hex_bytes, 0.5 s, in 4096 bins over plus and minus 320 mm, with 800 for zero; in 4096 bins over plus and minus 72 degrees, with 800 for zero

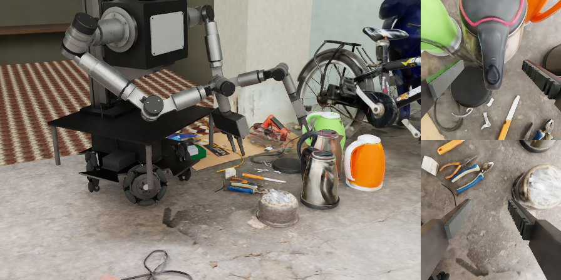R 110 684 1749, 28 94 20, 60 -1 -80, 46. L 442 699 2054, 42 91 -2, -5 0 -100, 76. Base. Camera 919, 0 34 94, 100 0 0

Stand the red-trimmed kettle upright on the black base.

8008008008008008007EB7E87F98C18067F48022BA800800800
